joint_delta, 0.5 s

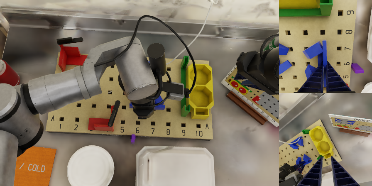R joints -78 -84 54 -107 -95 78 -16, 426 -253 239, 32 11 -94, -44 -86 -25, 22. L joints -78 29 -61 -82 75 83 111, 389 -25 82, 0 -21 -98, -100 -1 0, 8. Camera 149 13 857, 34 -2 -94, 5 -100 3

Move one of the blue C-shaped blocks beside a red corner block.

L497540530501479516276492
